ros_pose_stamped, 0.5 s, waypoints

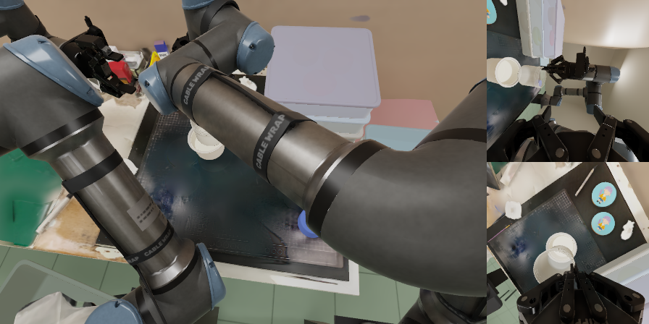R 535 164 183, -3 4 -100, 86 -50 -5, 4. L 510 350 313, -29 -96 0, 13 -4 99, 88. Camera 80 5 774, 45 10 -89, 12 -99 -5
right_pose: {position: {x: 0.5351, y: 0.1643, z: 0.1832}, orientation: {x: -0.867, y: -0.498, z: 0.002, w: 0.027}}
right_gripper: {position: 0.0044}
left_pose: {position: {x: 0.5103, y: 0.3503, z: 0.3130}, orientation: {x: 0.704, y: -0.053, z: -0.151, w: 0.692}}
left_gripper: {position: 0.0876}

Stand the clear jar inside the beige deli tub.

right_pose: {position: {x: 0.5362, y: 0.1690, z: 0.1807}, orientation: {x: -0.867, y: -0.498, z: 0.010, w: 0.016}}
right_gripper: {position: 0.0000}
left_pose: {position: {x: 0.5103, y: 0.3525, z: 0.3119}, orientation: {x: 0.704, y: -0.052, z: -0.152, w: 0.691}}
